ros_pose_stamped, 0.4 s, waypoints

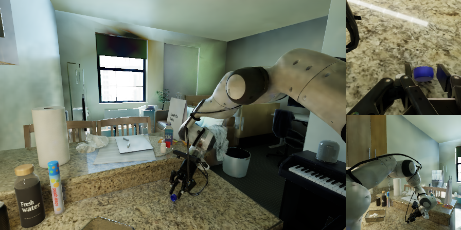R 584 108 33, -27 71 -66, 93 36 1, 42. Camera -4 465 539, 85 -49 -19, -49 -87 3
pose: {position: {x: 0.5839, y: 0.1083, z: 0.0331}, orientation: {x: -0.512, y: -0.752, z: -0.238, w: 0.340}}
gripper: {position: 0.0422}

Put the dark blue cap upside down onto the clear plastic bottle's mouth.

pose: {position: {x: 0.5839, y: 0.1071, z: 0.0203}, orientation: {x: -0.514, y: -0.747, z: -0.236, w: 0.350}}
gripper: {position: 0.0419}
